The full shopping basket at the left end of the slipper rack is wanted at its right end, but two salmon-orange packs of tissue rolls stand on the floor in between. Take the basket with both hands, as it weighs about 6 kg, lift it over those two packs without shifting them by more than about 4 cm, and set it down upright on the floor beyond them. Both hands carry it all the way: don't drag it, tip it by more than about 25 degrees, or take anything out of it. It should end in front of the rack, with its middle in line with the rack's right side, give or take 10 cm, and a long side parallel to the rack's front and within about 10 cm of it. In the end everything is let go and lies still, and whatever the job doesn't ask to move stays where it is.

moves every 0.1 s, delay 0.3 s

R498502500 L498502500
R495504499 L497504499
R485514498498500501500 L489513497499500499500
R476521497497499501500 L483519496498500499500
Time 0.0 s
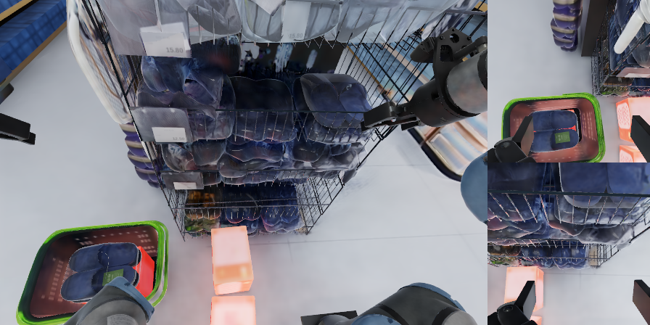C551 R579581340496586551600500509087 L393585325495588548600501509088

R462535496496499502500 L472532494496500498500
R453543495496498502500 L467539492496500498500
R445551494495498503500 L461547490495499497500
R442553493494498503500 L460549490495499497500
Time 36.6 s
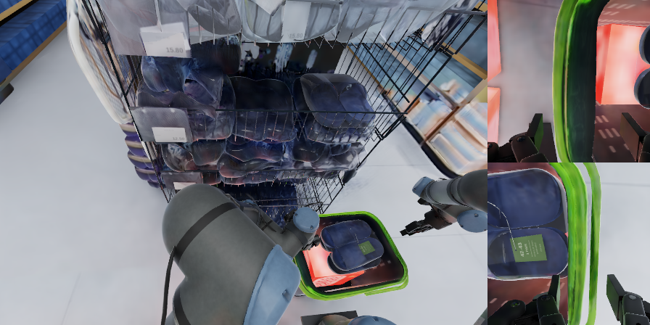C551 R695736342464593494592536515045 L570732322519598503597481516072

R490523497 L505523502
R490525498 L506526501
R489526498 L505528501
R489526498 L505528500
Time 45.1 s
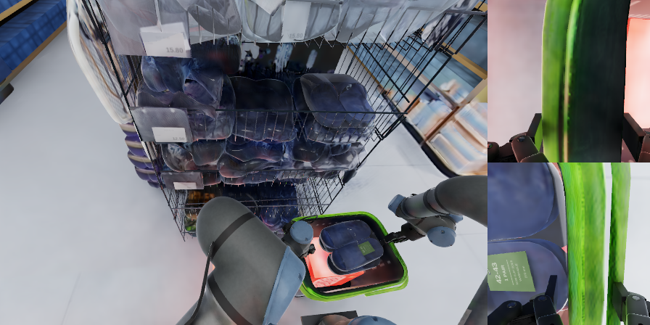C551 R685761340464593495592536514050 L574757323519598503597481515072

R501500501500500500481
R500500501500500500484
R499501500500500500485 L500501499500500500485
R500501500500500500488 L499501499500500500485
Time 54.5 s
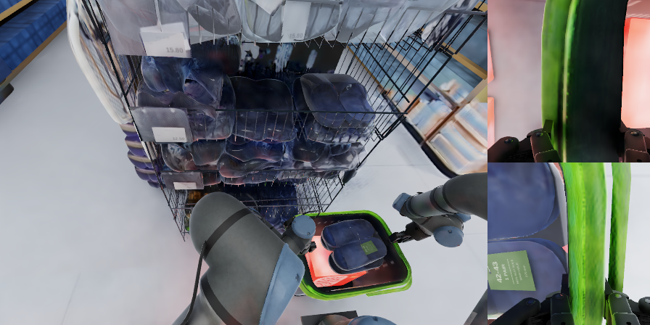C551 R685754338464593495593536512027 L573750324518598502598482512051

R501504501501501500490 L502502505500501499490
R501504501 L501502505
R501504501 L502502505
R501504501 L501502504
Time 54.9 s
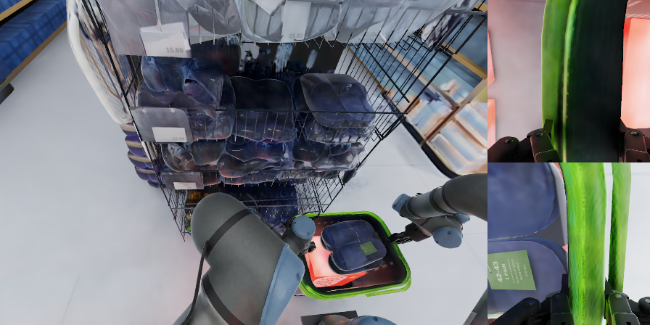C551 R685755337464593495593536511027 L573752324517598502598483511051

R501503501501501500490 L502502504
R501503501 L501501504501501499490
R501503501 L502501505
R501504500500501500490 L501502505
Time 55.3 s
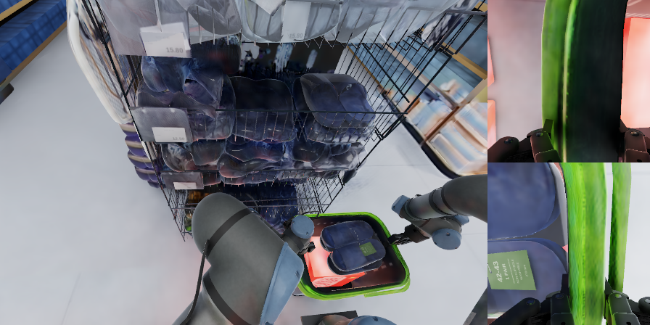C551 R685757337464593496593536510027 L573753325518598501598482511051

R501504501 L501502504
R501503501 L501501504
R501502501 L502501505
R501502501501501499490 L502501505501501499490
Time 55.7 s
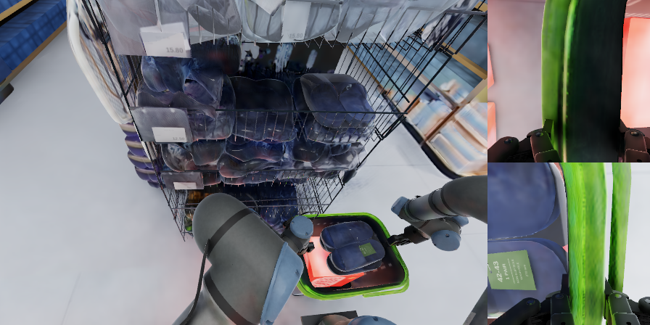C551 R685758336464593496593536509027 L573755325518598501598482510051

R501502500 L502501505
R501503500 L501500504
R501502500 L502499504
R500502500500501500490 L501500504
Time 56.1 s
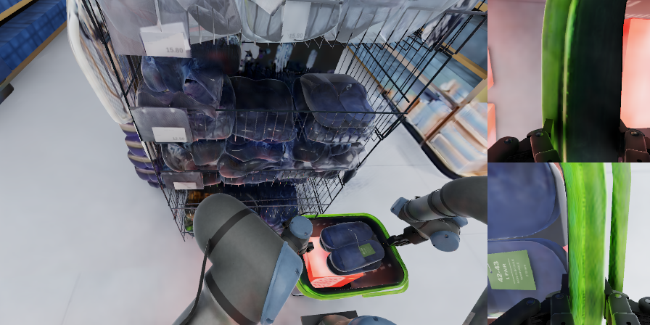C551 R685759336464593497593536509027 L573756326518598501598482509051

L501500504
L500500503
L500501503
L500501503
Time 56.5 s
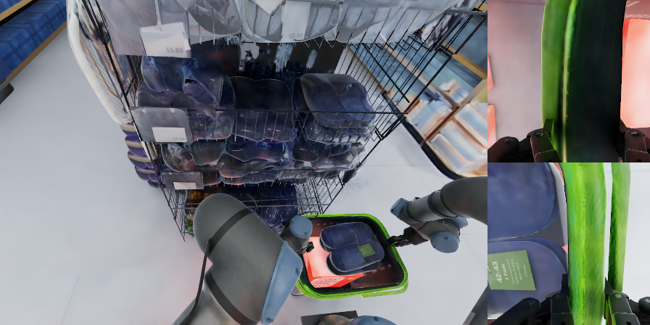C551 R685759336465593497593536508027 L573756326518598502598482508051

L500501503
L500500503
L500500503
L500500503
L500500503
L500500503
L500500503
L500500503
L500500503
L500500503
L500500503
R499501500500500500523 L500500503500501500521
R499501500500500500523 L500500503500501500521
R499501500500500500523 L500500503500500500521
R500501500500500501515 L499501500500499500514
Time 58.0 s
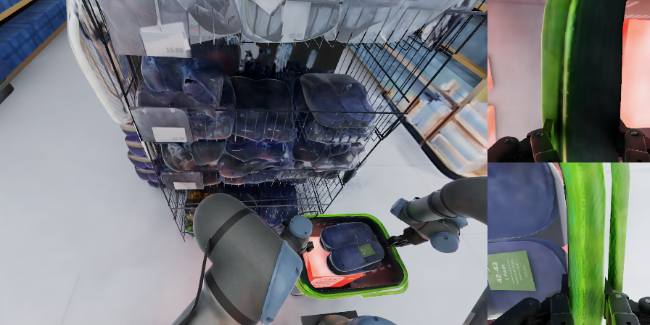C551 R685759336465593497593535508027 L573756326518598501598482508051

R500501500
hold
hold
hold
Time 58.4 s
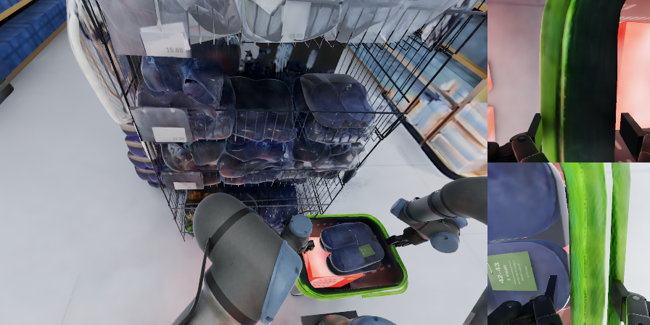C551 R685759336464593497593536508050 L573755327519598502598481508072

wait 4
R501497501 L500498500
R502494501 L499495500
R507481501 L497481500
R512469502 L495468501
R518455503 L493452501
R521448504 L491445500
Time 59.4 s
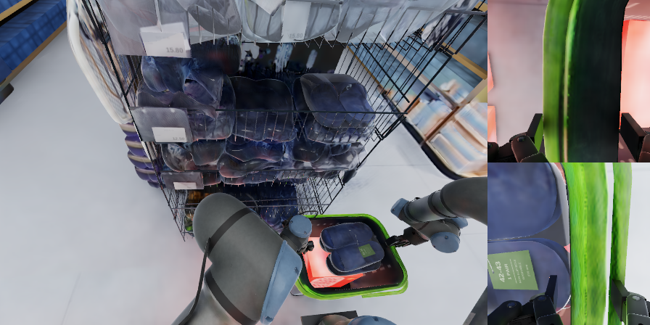C551 R685758336463593497593537508050 L573754326518598501598482508072

R520450504 L492447500
R517457503 L493456500
R511473502 L496472501
R507483502 L498482501
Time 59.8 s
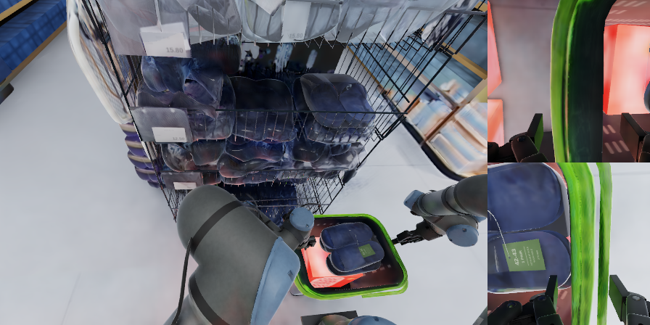C551 R692741336463593497593537508050 L569736326518598502598482508072

R503493502 L500492501
R502495502 L501495500
R502497502 L501497501
R501497501 L501498501
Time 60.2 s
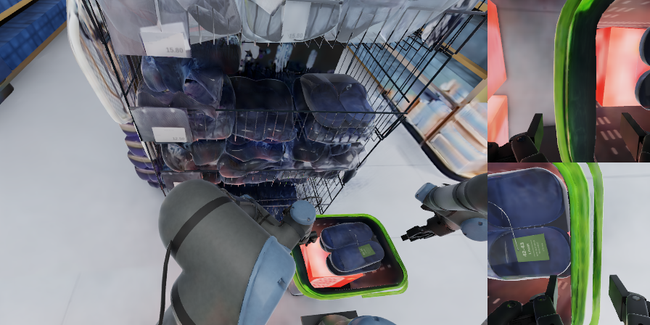C551 R694735336463593497593537508050 L568729326518598502598482508072

R501497501 L501498501
R501498501 L501498500
hold
hold
hold
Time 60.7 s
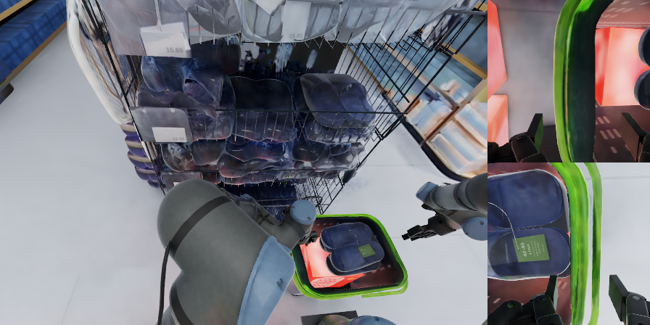C551 R695734337464593497593536508050 L568729326518598502598482508072

hold
hold
hold
hold
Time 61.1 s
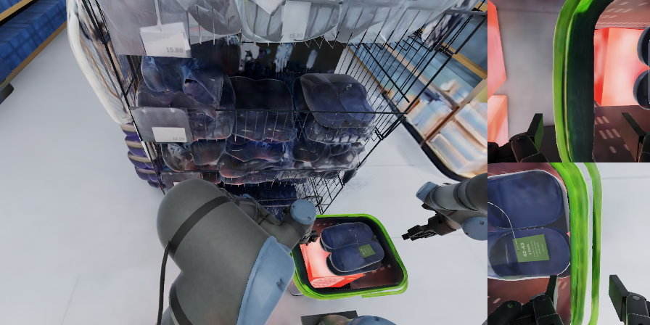C551 R695734337464593497593536508050 L568729327518598502598482508072

hold
hold
hold
hold
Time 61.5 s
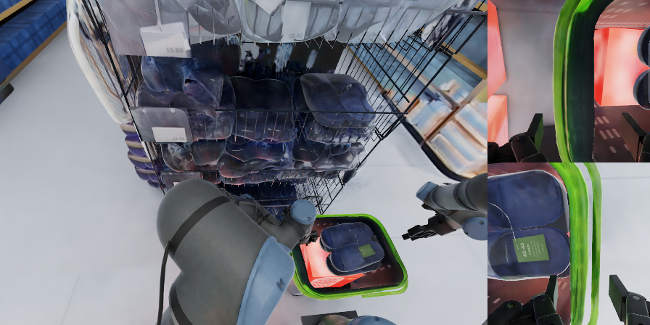C551 R695734337464593497593536508050 L568729327518598502598482508072

hold
hold
hold
hold
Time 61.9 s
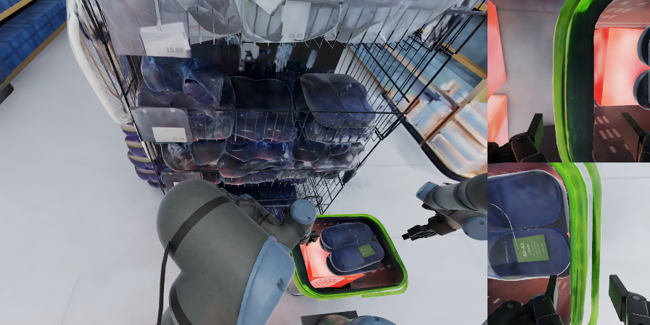C551 R695734337464593497593536508050 L568729326518598502598482508072

done
